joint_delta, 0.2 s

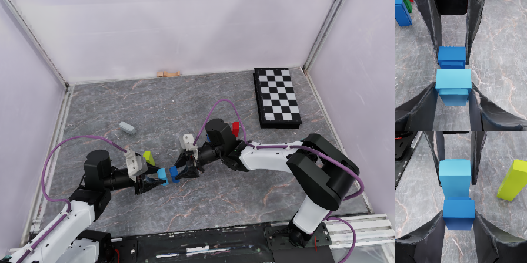R joints 41 99 47 24 -57 -23, 210 66 114, -20 95 -24, 98 20 -1, 31. L joints -14 56 17 11 61 25, 197 110 124, 21 -95 -22, -98 -21 0, 31. Camera -100 9 843, 53 -3 -85, -9 -100 -2

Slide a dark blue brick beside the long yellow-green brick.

R494481482489490485489 L507491500479509513490
